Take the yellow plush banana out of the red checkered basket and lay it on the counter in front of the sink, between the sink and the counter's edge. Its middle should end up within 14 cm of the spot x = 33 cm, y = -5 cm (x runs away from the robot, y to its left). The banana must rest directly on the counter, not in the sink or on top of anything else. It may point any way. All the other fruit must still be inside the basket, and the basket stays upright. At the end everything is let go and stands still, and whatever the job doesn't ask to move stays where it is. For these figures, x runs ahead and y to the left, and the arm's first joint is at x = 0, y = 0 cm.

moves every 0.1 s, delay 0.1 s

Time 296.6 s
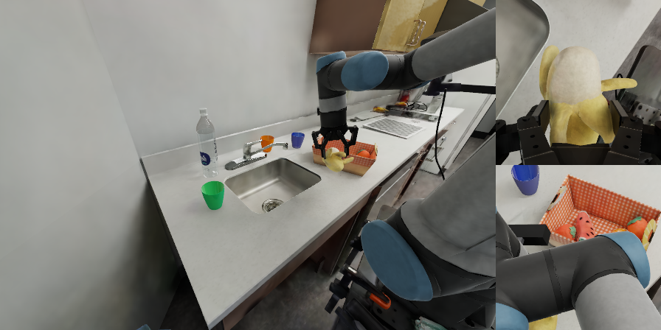C530 R574573382524596490591474468055

R477563468
R485563479
R491555487
R495548493
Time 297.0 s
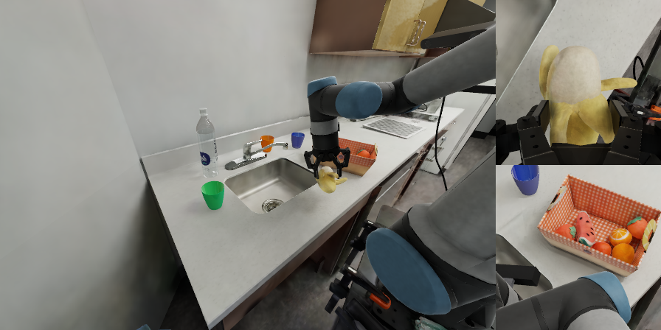C530 R568587373524596490590474465055

R497537496
R498528498
R499518499
R499511500
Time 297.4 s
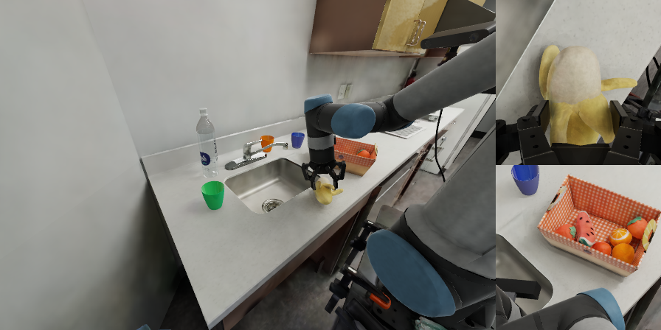C530 R567597371524596490590474465055

R499506500
R499503500
hold
hold
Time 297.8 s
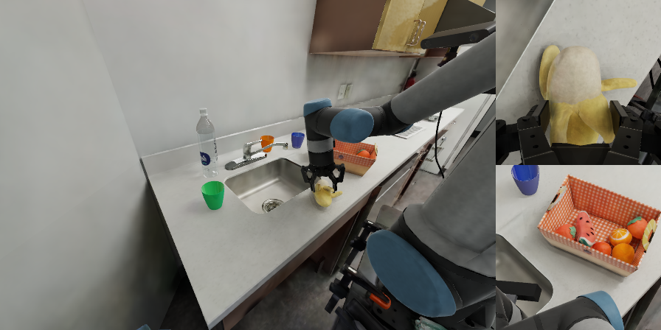C530 R567599371524596490590474465055

hold
R500499500500500500530
R500499500500500500530
R500499500500500500530
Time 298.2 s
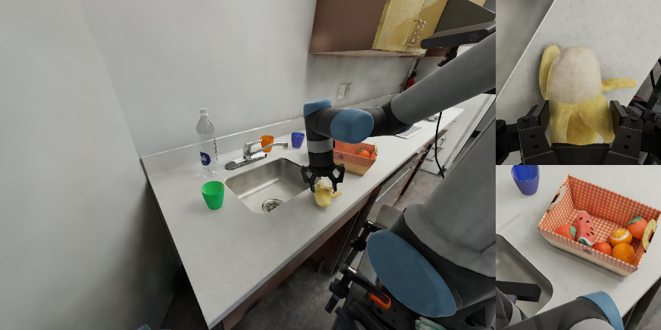C530 R567599371524597490590474465055

R500499500500500500530
R500498500500500500522
R500498500500500500507
R500492500
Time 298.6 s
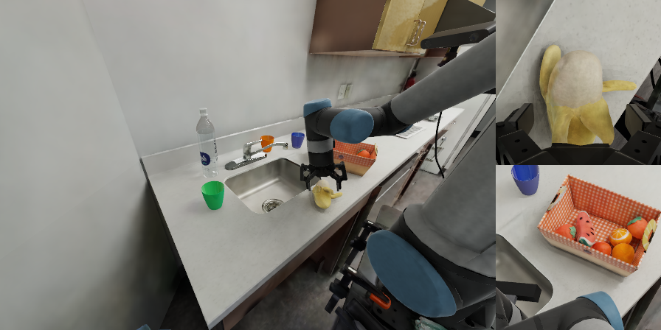C530 R567599371524597490590474465085

R500485501
R500474501
R500464502
R500453502
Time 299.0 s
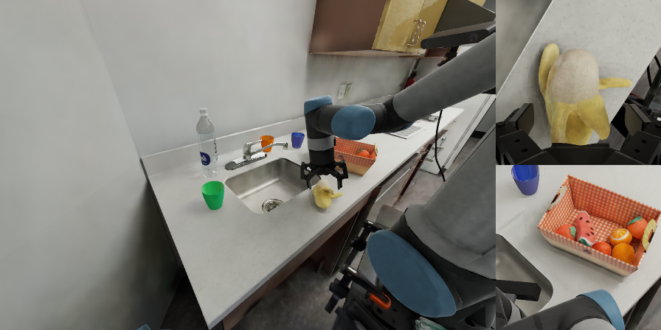C530 R567596371524596489590474465084

R500445502
R500443502
R500444501
R500449501
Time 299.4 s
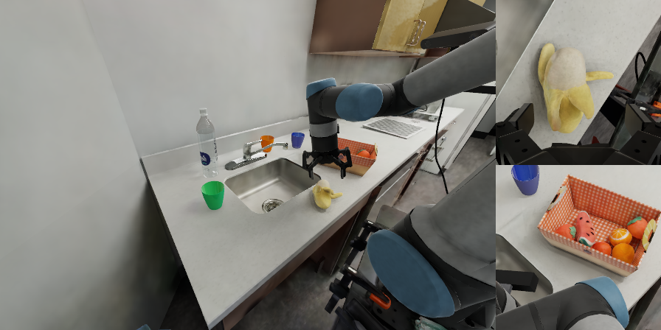C530 R567585371524596489590474465084

R500455501
R500467501
R500478501
R500487501
